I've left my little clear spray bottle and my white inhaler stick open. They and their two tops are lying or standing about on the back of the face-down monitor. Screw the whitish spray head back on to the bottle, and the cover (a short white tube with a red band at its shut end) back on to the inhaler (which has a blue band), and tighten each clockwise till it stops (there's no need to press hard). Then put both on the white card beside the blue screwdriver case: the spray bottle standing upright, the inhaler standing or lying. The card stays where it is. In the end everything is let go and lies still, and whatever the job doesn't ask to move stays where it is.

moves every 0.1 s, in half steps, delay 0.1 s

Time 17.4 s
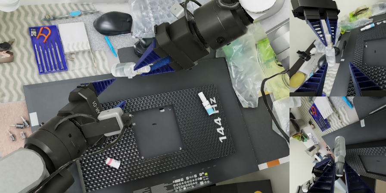C564 R553675328443581483581551470022e621612286 L546681315567529568555543428049e452634229

R473508534489538499490 L505500455476502509492
R472508532488536502490 L508502453473502508500
R474506531488536502490 L508500455473502511500
R476506531489536499490 L505500458473502511500
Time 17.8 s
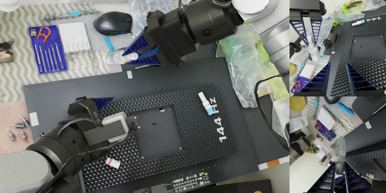C564 R547676335440580493568546444022e619613286 L546683305564547561552531421041e446622242

R475506530489536499490 L505500461473502508500
R474506528490536500490 L501502463473500508500
R476506527490534500490 L503500465472500510500
R476506527490534500490 L504500466472502510500
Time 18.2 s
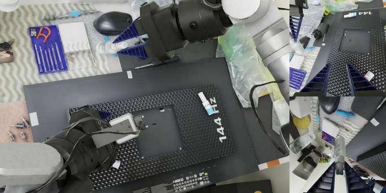C564 R542677340440580501553541425022e618614286 L546684298561561551551518416041e445614251

R476506527490536500490 L502498470475502510500e510468535
R476506524490536500490 L499500473475500510500e512472531
R477506523489534499490 L503498475473500508500
R477504523489534499490 L504500476472502510500
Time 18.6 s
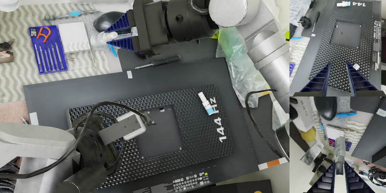C564 R538679346442581511530534411022e616616285 L546685291556575536551503414041e448606259

R479502525490536500490e482512496 L501502479473500511500
R479502525490534500490e481512495 L499502483475500510500
R476502521488534502490 L499502483475500510500
R481502525490536500490 L500500487475498510500
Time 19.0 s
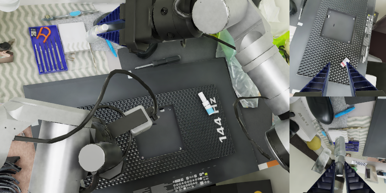C564 R533680351446582519504525403022e612618285 L546686285550585518551488415041e453599266

R482504522492536499490 L500500487473500511500
R481502521490534500490 L498502488473500511500e526492520
R479500519490534500490 L498502494475498510500e525502516
R485502520489536499490 L501502492473498508500
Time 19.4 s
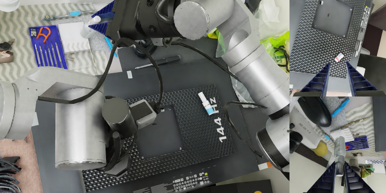C564 R529682356454585527474515405022e607617285 L546686280542591497553472420041e459595272

R484502518489534499490 L500500500481498508500
R486502518489534499490 L501498504488498504500
R488502517489536499490 L501500502479462506500
R488502517490536497490 L501500502467424510500
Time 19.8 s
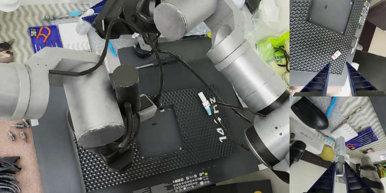C564 R526682359462587530449507414022e599616286 L546686280539591488565464433041e462595274

R488506514492530499490 L500500500463416511500
R492508512493526501490 L498500501463416511500e488522489
R497514510494520499490 L498500501464416513500e487526487
R496514508496512498490 L500500500465416510500
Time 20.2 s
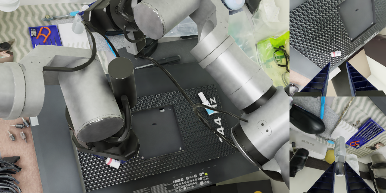C564 R524685361468589532433503426022e593614286 L546686280538591487592461498041e461598272

R499516506499506498490 L501500502469424509500
R501512504 L500500500473440508500
R504512502 L502498499481454505500
R504508502 L500500500488470504500
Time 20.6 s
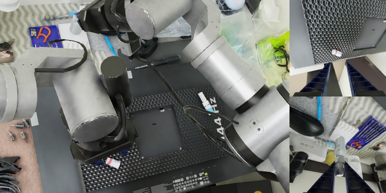C564 R524687362470590532431503427022e590614286 L546686280539591487582472549041e460600271

R503508500 L502500499487466506500
R501510502 L502500499478448507500e493518491
R501512502e499490506 L502500499477444506500e490520487
R501508502e502488506 L502500499471432508500
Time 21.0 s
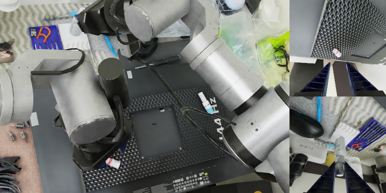C564 R523689361469590532431502427022e589614286 L546687280539591487561485578041e458601270

R508504507 L500498500466420512500
R507502502 L500498500482454506500
R507502502 L502498499497492500500e497510492
R506502501 Le498510494
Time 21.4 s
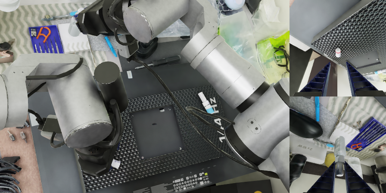C564 R523689362469589532431503427022e589613286 L546686280539591487531500595041e457602269

R506502501
R506502501
R504502502
R503502500
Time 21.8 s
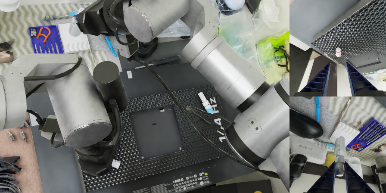C564 R524689362469590532431503427022e589613286 L546686280539591487531500595041e457603268

hold
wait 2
R502502499498500501520
R502502499500500500520
R500502500500502500516
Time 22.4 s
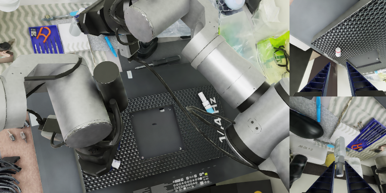C564 R524690362470590532431503427032e589613286 L546686280539591487531500595041e457603268

R494494502
R494494502
R496496501
R497498500
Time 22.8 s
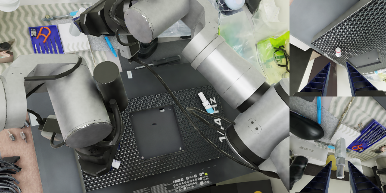C564 R524690362470590532431503428040e590613286 L546686280539591487531500595041e457603268

R499486498
R505476496
R509460495
R508448491
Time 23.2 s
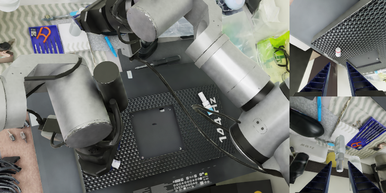C564 R525685361470590532431502428040e594612287 L546686280539591487531500595041e457603268

R516452488502492499500
R523464484503486498500
R541486478505476493500
R547498473507468489500
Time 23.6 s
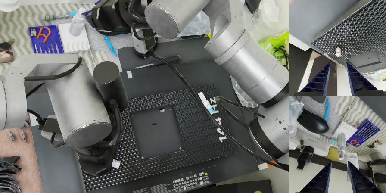C564 R529677359469590532437505423040e602612288 L546686280539591487531500595041e457603268

R556508471507466487500
R552508469507464489500
R556510471507466489500
R556510471508466488500
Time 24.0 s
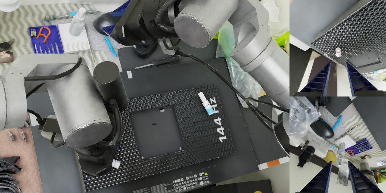C564 R541678353468591529463516409040e616612287 L546686280539591487531500595041e457603268

R555510469508464488500
R555510469507464489500
R556508471507466489500
R556508471507466489500
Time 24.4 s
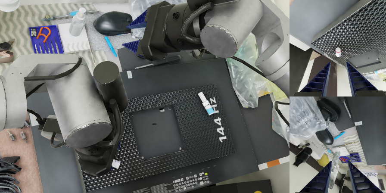C564 R551679347469591526487523404040e626612285 L546686280539591487531500595041e457603268

R555508469507466489500
R556510471508466488500e539500479
R555510469508466488500e538502477
R555508469507466489500
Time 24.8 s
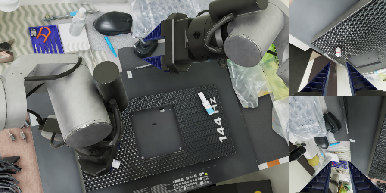C564 R563681341470592524515529406040e635610281 L546686280539591487531500595041e457603268

R554506472506466488500
R553508473506466488500
R552508472507466489500
R552508472507466489500
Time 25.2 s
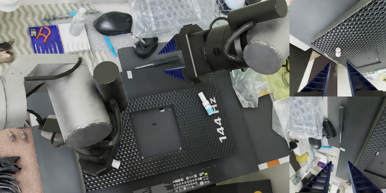C564 R574682336472593521542532415040e643608277 L546686280539591487531500595041e457603268

R547508473507464489500
R546508474508466488500
R544508475508466488500
R543508476507464489500
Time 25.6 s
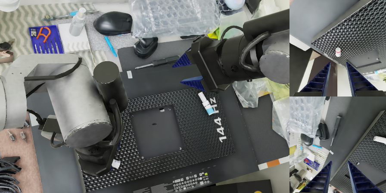C564 R585683330474595520568533434040e649605273 L546686280539591487531500595041e457603268

R541508478506466488500
R539508479506466488500e518498484
R535506477507466489500e518498481
R538504480508466488500
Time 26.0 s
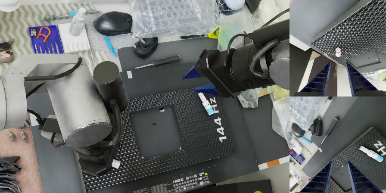C564 R593685326477596518585529457040e653602270 L546686280539591487531500595041e457603268

R535504483508464488500
R532506482507466489500
R532506482507466489500
R530506484508466488500
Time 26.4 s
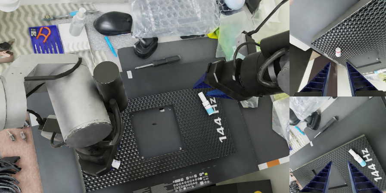C564 R599685323479596519596524483040e657600268 L546686280539591487531500595041e457603268

R528506483508466488500
R525504483507464489500
R523504487506464488500
R521504488508468488500
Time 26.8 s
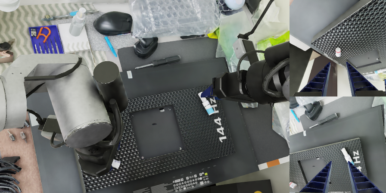C564 R604686321482596519598517508040e659598266 L546686280539591487531500595041e457603268

R512502493505482493500
R511502491502482493500e504504492
R512502493504476492500
R509502493505478493500
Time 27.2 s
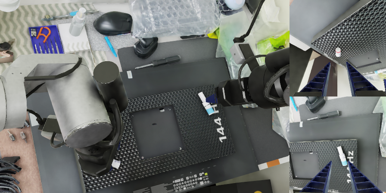C564 R607686319484597520596509528040e660597264 L546686280539591487531500595041e457603268

R512502493507478492500
R511504491505474491500
R509504493504478492500
R508502497503482495500
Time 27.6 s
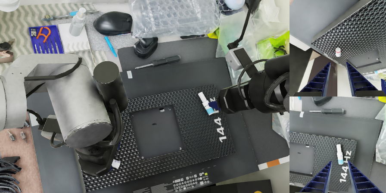C564 R609687318486597522590503543040e661596263 L546686280539591487531500595041e457603268

R508500497503482495500
R505500496502490496500
hold
hold
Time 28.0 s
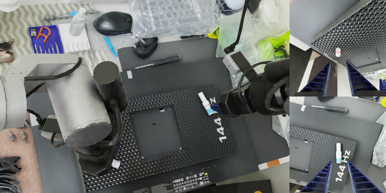C564 R609687318487597522586500551040e661595263 L546686280539591487531500595041e457603268

hold
R500510500 L502510499
R500518500 L504520499
R497536500 L506536498
R497548500 L508548497
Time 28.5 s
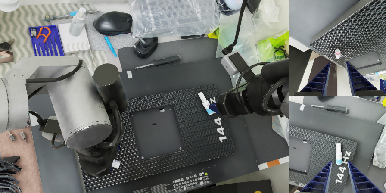C564 R609690318487596523586500551040e660597263 L547690280539591488531500595041e458606268

R498544497 L505544493
R500534500 L505534496500498500500
R500522500 L502520499
R500514500 L500512497
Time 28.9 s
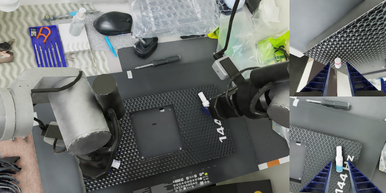C564 R609697318487597523586500551040e659601264 L548697280539591488530500595041e460609267

R500506500500500500460 L500506500500500500460
R502504499500500500460 L500502500498500501460
R502502499500500500474 L500500500498500501475
R500502497500500500485 L500500500501500502485
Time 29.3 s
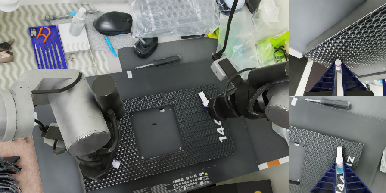C564 R609698319487597523586500551015e658602264 L548698280539591487530500595016e461610267

R500502497500500500485 L500500500500500500485
R502502499500500500485 L500500500500500500485
R502490499 L500492500
R500478497 L500484500
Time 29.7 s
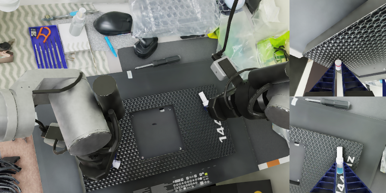C564 R609697318487597523586500552015e659601264 L548697279539591488530500595016e461609268

R490462500503496500490 L498468501
R481452502507492502490 L500454503500496500490
R460456501517484505490 L500446510495488504490e491484502
R442466500525478506490 L497444512492480506490e495484504
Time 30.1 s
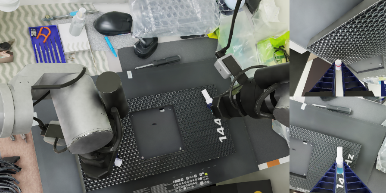C564 R605689319484595528582497556015e660599263 L547690280537592488526503597016e459606268

R430472492526474507490e508514481 L496444518493474508490
R431474491526472507490e507518479 L495444519492474509490
R430474492527472509490 L496442521492474509490
R434474494527474509490 L495442522490472510490
